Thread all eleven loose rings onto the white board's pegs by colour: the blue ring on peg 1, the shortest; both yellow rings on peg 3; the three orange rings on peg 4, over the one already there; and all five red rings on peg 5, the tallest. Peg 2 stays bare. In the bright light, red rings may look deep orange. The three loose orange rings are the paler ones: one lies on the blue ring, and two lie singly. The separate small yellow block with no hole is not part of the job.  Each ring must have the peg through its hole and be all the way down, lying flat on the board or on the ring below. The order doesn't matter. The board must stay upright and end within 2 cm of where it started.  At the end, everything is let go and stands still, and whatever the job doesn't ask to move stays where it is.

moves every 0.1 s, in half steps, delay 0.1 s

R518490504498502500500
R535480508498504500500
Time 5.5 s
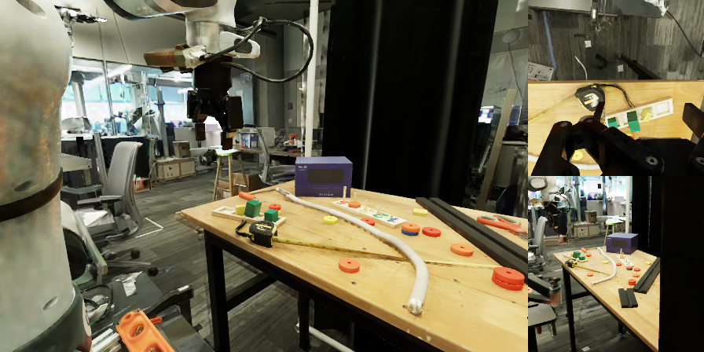C512 R472515386492599514430485569084e423413277

R561466512496508499500
R583454516494510499500
R587452516492510500500
R590450517489510502500
R592450518489510502500
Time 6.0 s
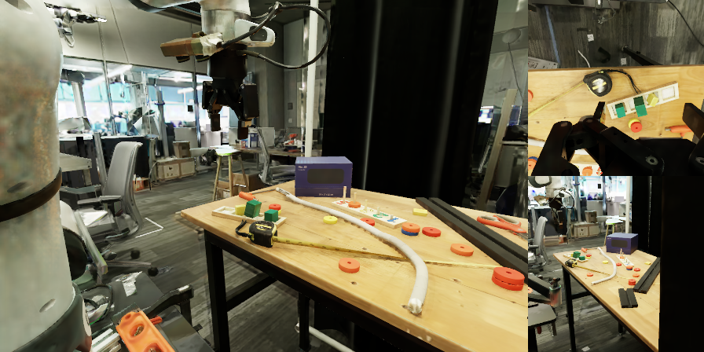C512 R483509388494599515433485573084e425412281

R594450518487512501500
R596448519487512501500
R596448519487512501500
R596448519487512501500
R598448519487514501500
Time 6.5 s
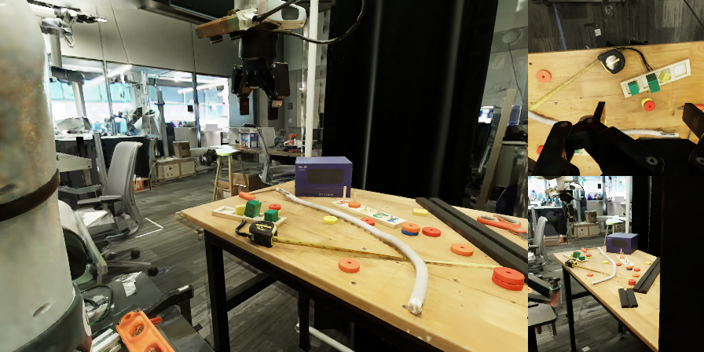C512 R499500392496599512437488577084e431410289

R598446519487514501500
R598446519487514501500
R598446519487514501500
R598446519489512502500
R598446519489512502500
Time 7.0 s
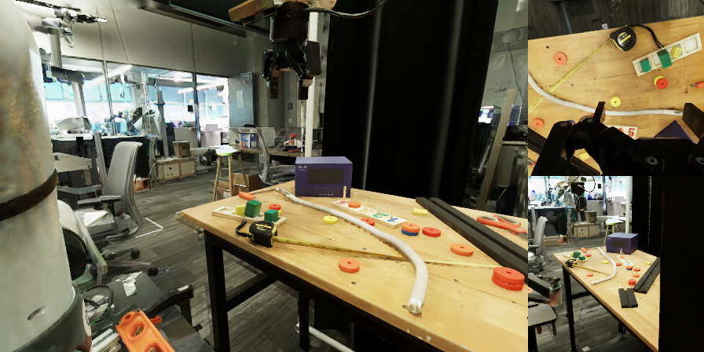C512 R515491395498600509443491582084e439408298

R600446520489514502500
R601446518487514501500
R600446520487514501500
R600446520487514501500
R596448521489512502500
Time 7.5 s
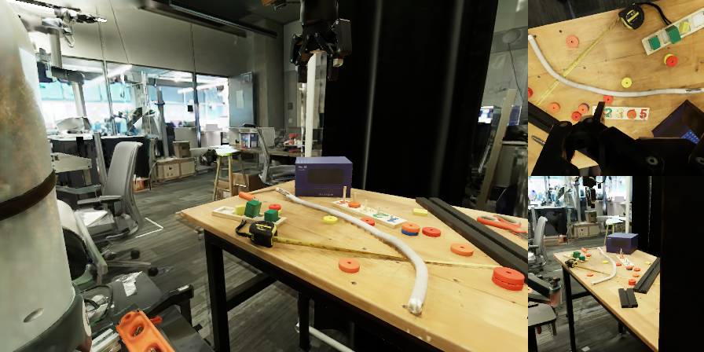C512 R531482398499600506449494586084e449409306

R587452516489512502500
R567464512490510500500
R557470510492508500500
R550472508492506500500
R544474504492506500500
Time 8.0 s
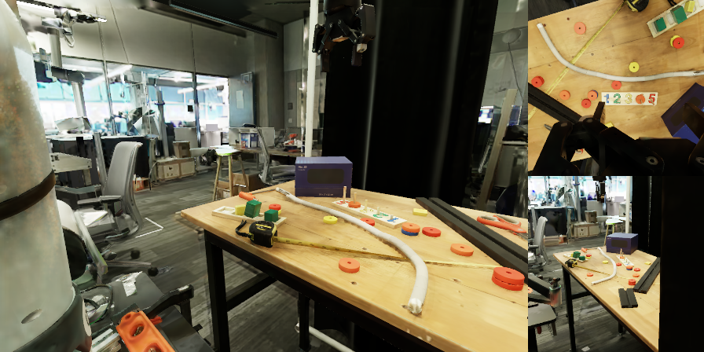C512 R541477401500600504452497588084e457411312

R540474503492506500500
R536478502494506501500
R529482501494506501500
R527484498494506501500
R528484496494506501500
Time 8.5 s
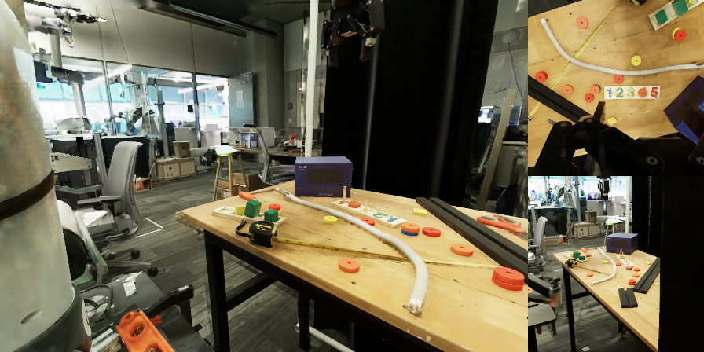C512 R546474403500600503454498589084e461412315

R528482496494506501500
R528482496494504501500
R523486497494504501500
R517488496494504501500
R514492495494504501500
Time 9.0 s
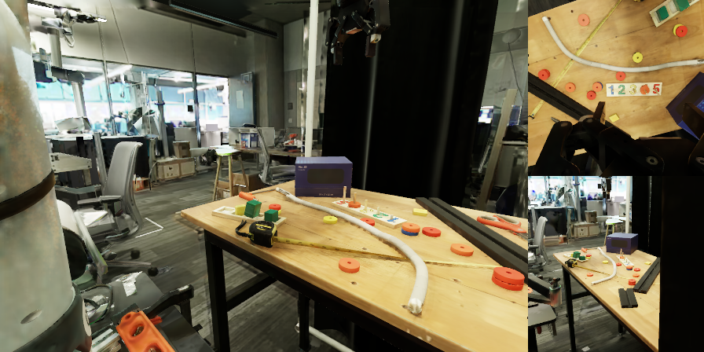C512 R548473403500600502455498589084e463413317

R512492495494502501500
R510492492496502501500
R510492494
R509492496
R507496497
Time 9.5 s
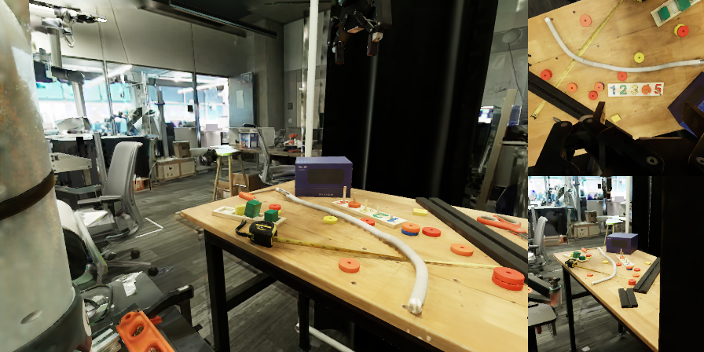C512 R549472402500600501456499590084e464414317

R504498499
hold
hold
hold
hold
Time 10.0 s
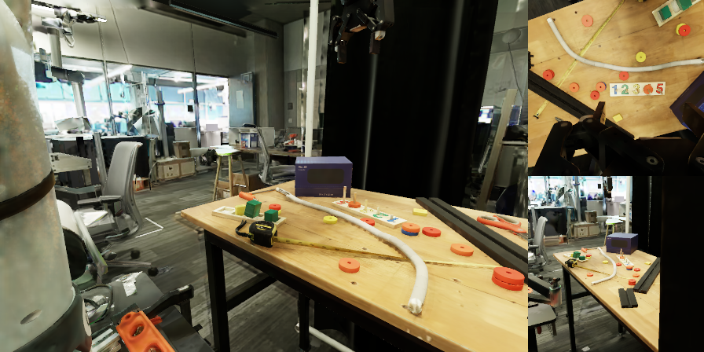C512 R550472402500600500456500590084e465414318

hold
R488500518500496500470
R475500535500492500470
R466524549500486500472
R461548559500480500483
R469558554500480500492
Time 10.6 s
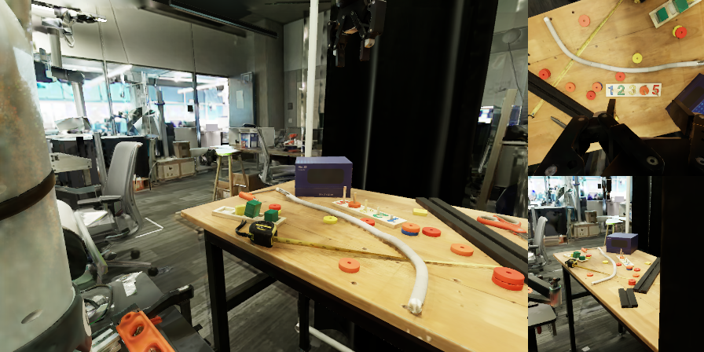C512 R546473407499600500453500588054e465414319

R480578540500478498500
R489592528501478496500
R491602519501476496500
R491580512503480497500
R490582508503480497500
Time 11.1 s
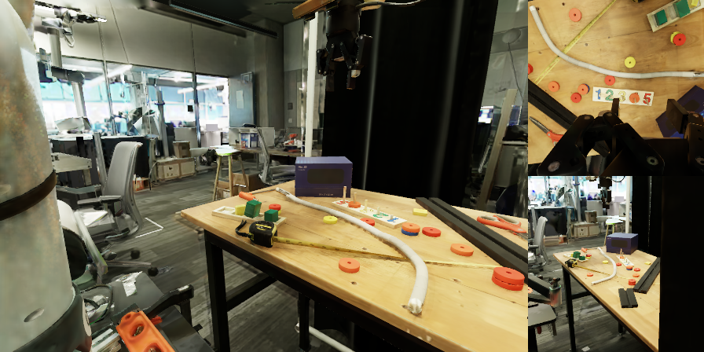C512 R544488412498600498444500583054e466416322

R490582508503478497500
R490594508503476497500
R490576506503480497500
R490582506503480497500
R490586506503478497500
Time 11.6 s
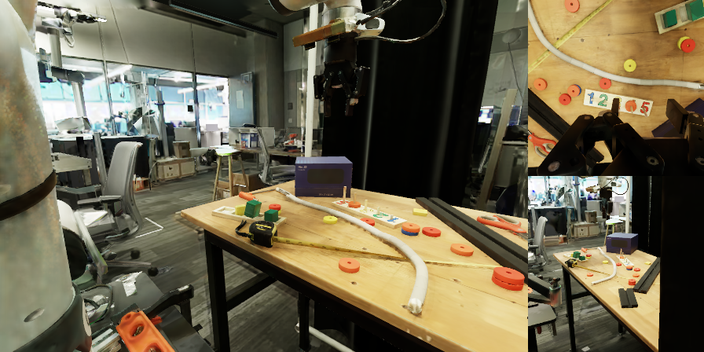C512 R544502413498600498436500577054e468417324

R488596505503476497500
R489578504503480497500
R491580504503480497500
R491582504503480497500
R491592504503478497500
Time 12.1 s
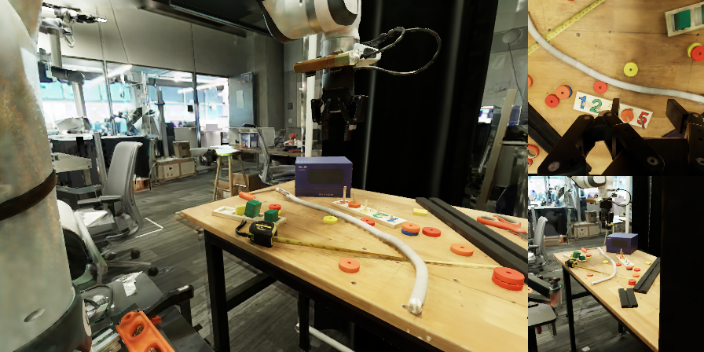C512 R543517414498600498428500570054e470418326

R491576504503482497500
R491582502503480497500
R491584502505478497500
R491594502505476497500
R491576502503480497500
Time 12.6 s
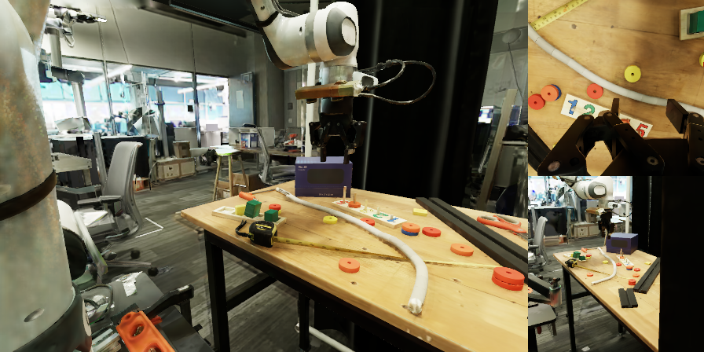C512 R543532414498600499422500562054e473421329

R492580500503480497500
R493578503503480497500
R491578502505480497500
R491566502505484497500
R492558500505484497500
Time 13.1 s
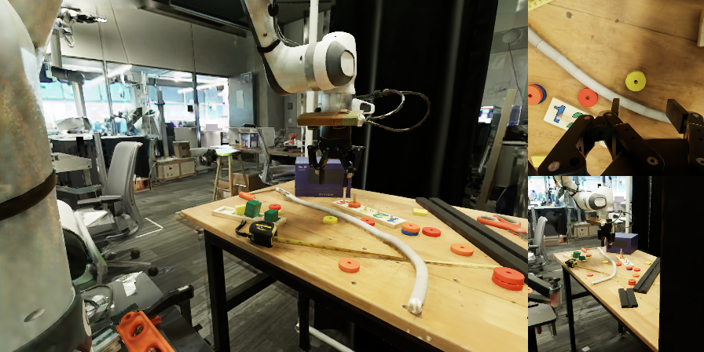C512 R543546414498600498416500555054e477425332

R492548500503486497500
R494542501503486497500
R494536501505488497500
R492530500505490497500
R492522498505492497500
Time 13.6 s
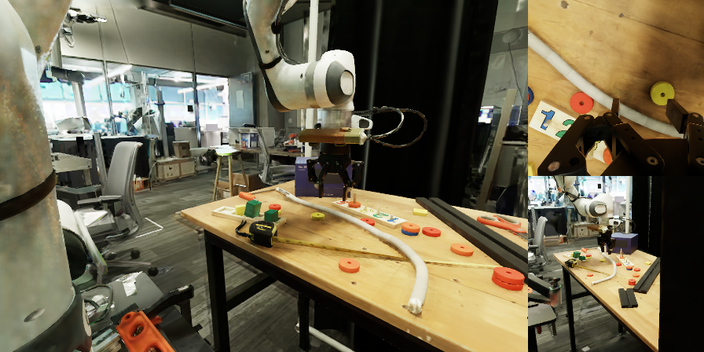C512 R543553415499600498414500550054e480427335

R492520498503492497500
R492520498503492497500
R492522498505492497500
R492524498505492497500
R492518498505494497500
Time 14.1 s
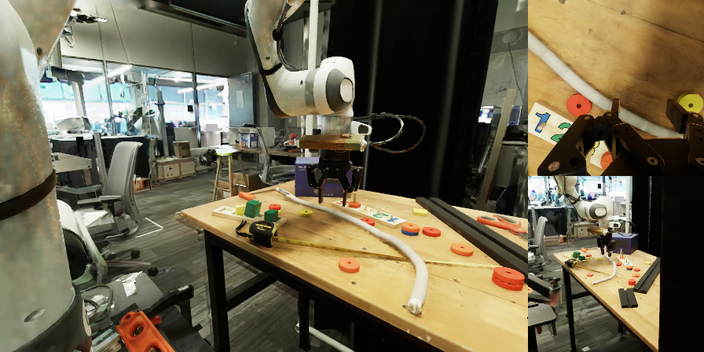C512 R543556415499600498413500549054e481429335

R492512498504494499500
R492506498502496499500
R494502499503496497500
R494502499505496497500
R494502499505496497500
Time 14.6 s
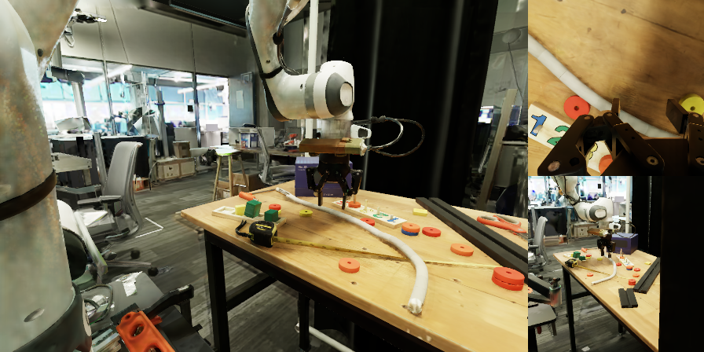C512 R543558415499600499412500548054e481429336

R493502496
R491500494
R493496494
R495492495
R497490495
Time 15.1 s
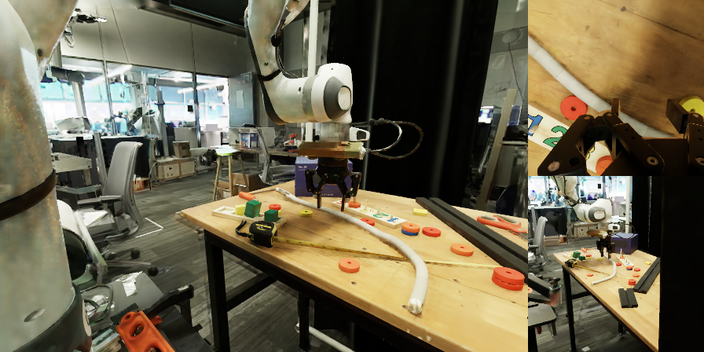C512 R542559415500600500412500547054e481429336

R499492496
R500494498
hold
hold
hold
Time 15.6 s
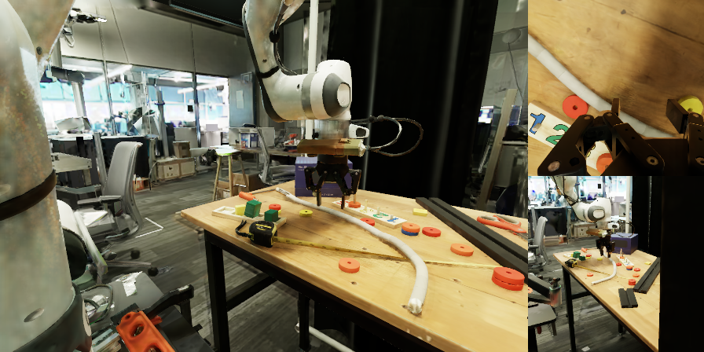C512 R542558414500600500412500547054e480428335

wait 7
R500488502498494501500
R497472503498488501500
R489466512498474501500
R481464520498460500500
R474470525498450500500
R471478526498446500500
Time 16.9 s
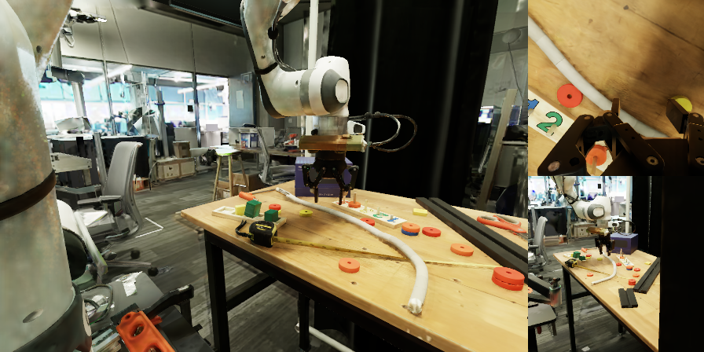C512 R539555417500600501405500531054e480427334

R472484524498444500500
R474488525496444499500
R476492523496444499500
R476494525496444499500
R477498527496444499500
